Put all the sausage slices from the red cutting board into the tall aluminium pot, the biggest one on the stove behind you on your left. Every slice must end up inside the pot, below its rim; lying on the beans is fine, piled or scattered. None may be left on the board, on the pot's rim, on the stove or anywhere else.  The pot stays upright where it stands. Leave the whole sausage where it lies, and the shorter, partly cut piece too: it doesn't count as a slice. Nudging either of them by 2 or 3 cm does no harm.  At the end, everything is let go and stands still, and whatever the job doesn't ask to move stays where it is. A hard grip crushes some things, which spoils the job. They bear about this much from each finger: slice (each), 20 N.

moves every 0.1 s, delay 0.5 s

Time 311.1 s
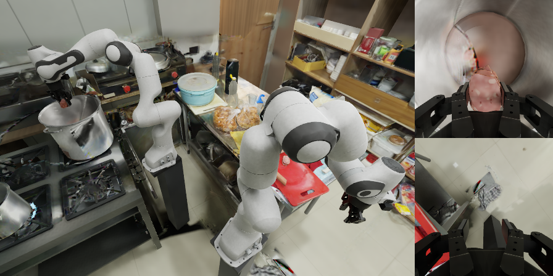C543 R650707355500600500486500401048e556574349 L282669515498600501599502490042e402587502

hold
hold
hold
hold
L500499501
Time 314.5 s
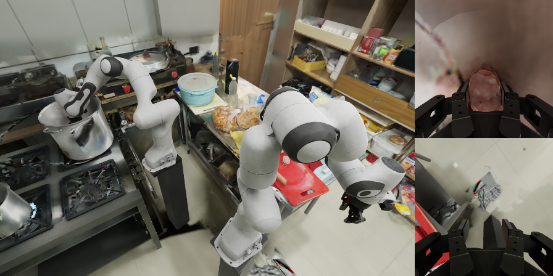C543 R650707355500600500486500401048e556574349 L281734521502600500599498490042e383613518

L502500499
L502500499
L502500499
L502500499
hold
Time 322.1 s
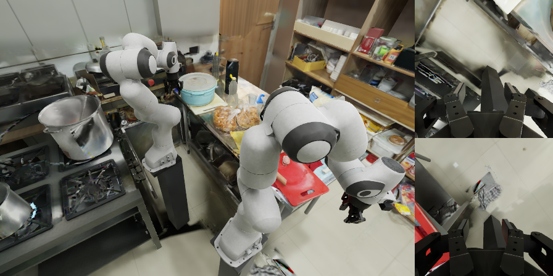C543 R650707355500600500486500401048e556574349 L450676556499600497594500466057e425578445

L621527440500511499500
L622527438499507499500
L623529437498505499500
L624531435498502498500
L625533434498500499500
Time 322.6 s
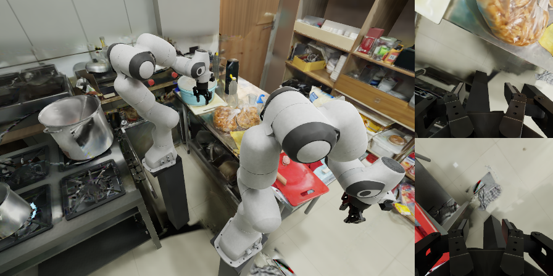C543 R650707355500600500486500401048e556574349 L497683537499600500584501446057e427577451

L625535433497497499500
L627536432496494499500
L628538431496492498500
L628541430496490499500
L623543431496488500500
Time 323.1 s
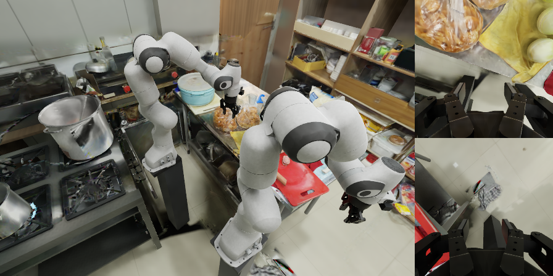C543 R650707355500600500486500401048e556574349 L540691511499600503579502438057e444575466

L619544434497487501500
L608546442498487501500
L600547449499487500500
L581547462499488500500
L566546472499489499500
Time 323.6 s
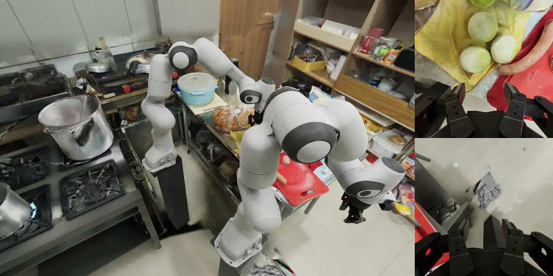C543 R650707355500600500486500401048e556574349 L582702485501600502583500444057e475586485

L547539484499491499500
L534531493499493499500
L523517498499495499500
L517506499499497498500
L513497499
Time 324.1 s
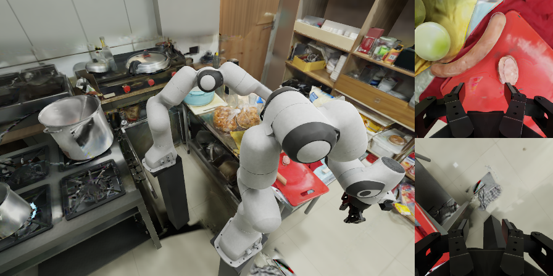C543 R650707355500600500486500401048e556574349 L615719463499600501590501457057e504613482

L510493498
L508493497
L507494497
L505496497
L503498497
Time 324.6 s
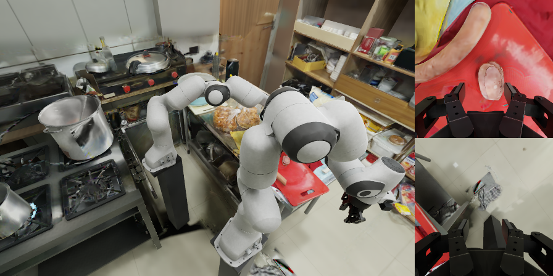C543 R650707355500600500486500401048e556574349 L622731461498600500593501464057e512628478

L502500498
hold
hold
hold
hold
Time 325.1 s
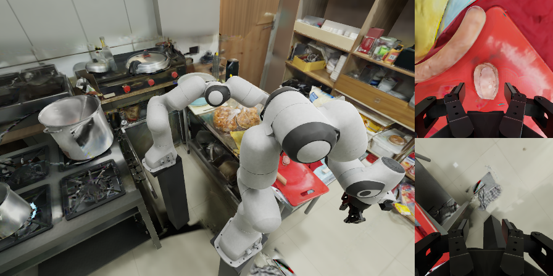C543 R650707355500600500486500401048e556574349 L624729460500600500593500464057e512629478

hold
hold
hold
L499502501
L499504501
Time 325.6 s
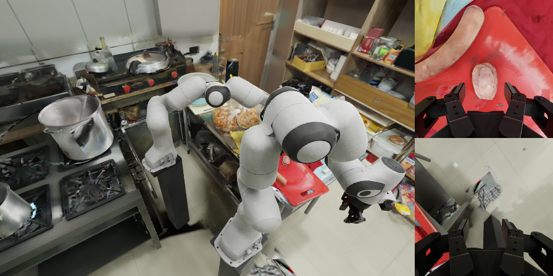C543 R650707355500600500486500401048e556574349 L625730460500600500593500464057e512629478

L500511501
L500518501500499500500
L501523501
L502526501
L504522501
L506516501
L506509502
L507503502
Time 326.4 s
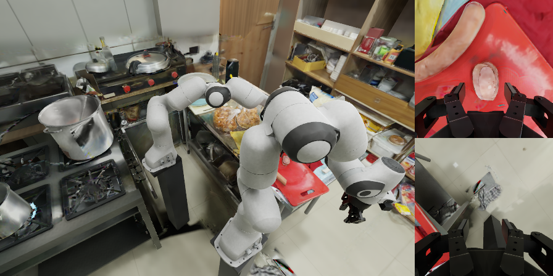C543 R650707355500600500486500401048e556574349 L624732460499600500593501465057e512630478

L506500502
L506500501
L505501501
L504501501
L503501501
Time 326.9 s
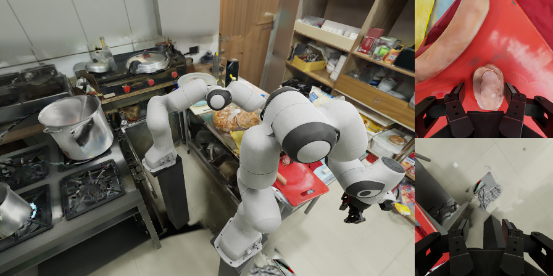C543 R650707355500600500486500401048e556574349 L623739460498600499594502465057e514634478

L502501500
hold
hold
hold
L499500500500500501483
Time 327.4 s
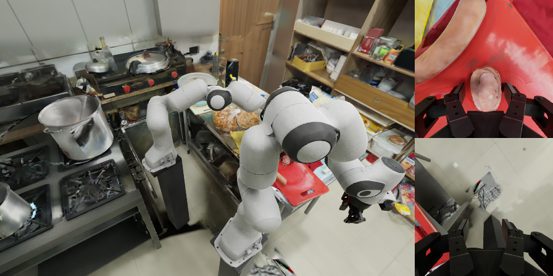C543 R650707355500600500486500401048e556574349 L625739460499600499594500465057e514635478

L499500500500500501483
L499500500500500501488
hold
hold
hold
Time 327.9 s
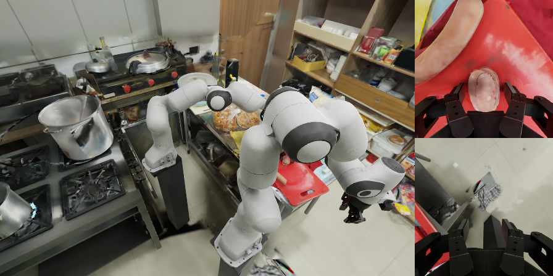C543 R650707355500600500486500401048e556574349 L625739460500600500594500465055e514635477

hold
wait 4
L499499500
L499497500
L500491500
L500485500
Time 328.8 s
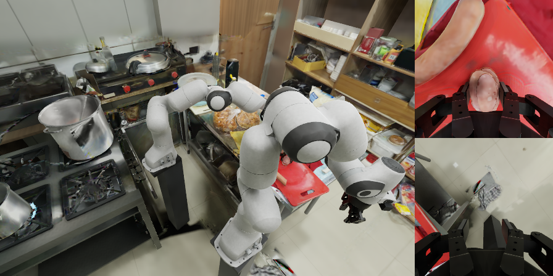C543 R650707355500600500486500401048e556574349 L625739460500600501594500465041e514635477

L500475500
L499466501
L495459503
L491455505
L480459511
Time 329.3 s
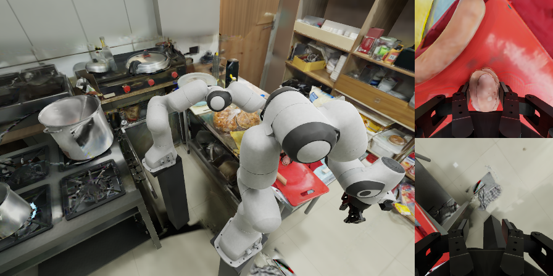C543 R650707355500600500486500401048e556574349 L625739460499600500594501465041e514635477

L470464517
L458475524
L451482528
L451489527
L452492523
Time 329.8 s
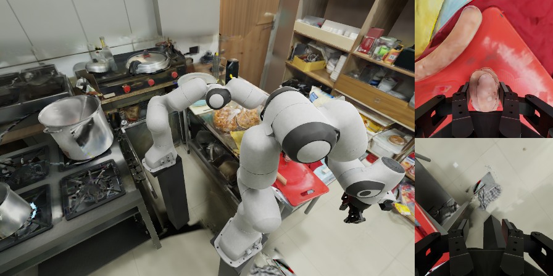C543 R650707355500600500486500401048e556574349 L626729460500600500594500466041e512630477

L461493516499503499500
L469493509499503499500
L477493503499503498500
L483493500499503498500
L487494499499503498500
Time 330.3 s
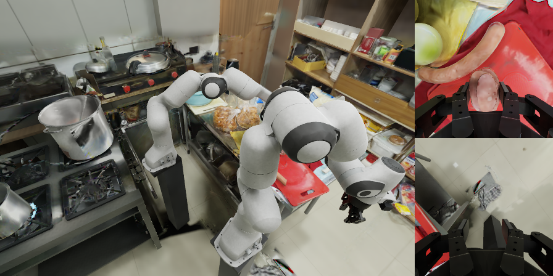C543 R650707355500600500486500401048e556574349 L617722468499600501594502467041e507618481

L489494500499503498500
L490494501499503498500
L491494501499502498500
L490495501
L489499500
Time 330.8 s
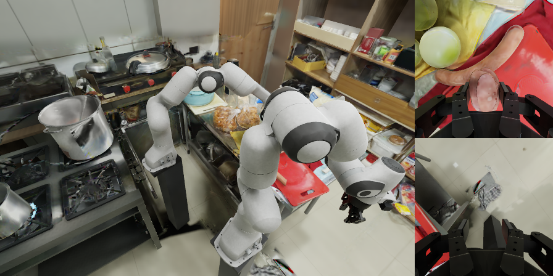C543 R650707355500600500486500401048e556574349 L611722471498600501594502467041e503611483

L490503498
L494505498
L498505498
L501503499
L503501500
